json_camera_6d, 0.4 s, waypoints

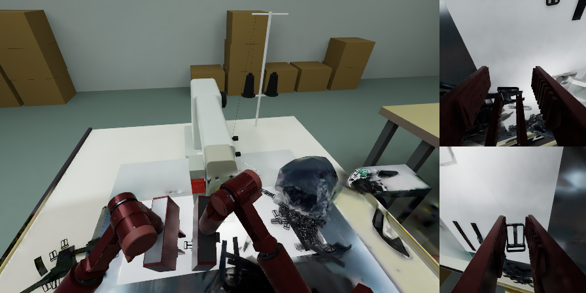R -72 292 623, -26 62 74, 5 78 -63, 18. L -116 290 622, 22 60 77, -6 -78 63, 40. Base. Camera 689, 1 -81 -59
{"right": {"position": [-0.072, 0.292, 0.623], "rotation": [0.965, 0.124, 0.232, 0.051, 0.776, -0.628], "gripper": 0.018}, "left": {"position": [-0.116, 0.290, 0.622], "rotation": [-0.973, 0.185, 0.136, -0.060, -0.776, 0.628], "gripper": 0.040}, "base": [0.000, 0.000, 0.000]}

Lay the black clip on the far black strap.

{"right": {"position": [-0.080, 0.291, 0.623], "rotation": [0.966, 0.126, 0.225, 0.046, 0.775, -0.630], "gripper": 0.004}, "left": {"position": [-0.116, 0.290, 0.621], "rotation": [-0.973, 0.185, 0.136, -0.060, -0.776, 0.628], "gripper": 0.040}, "base": [0.000, 0.000, 0.000]}
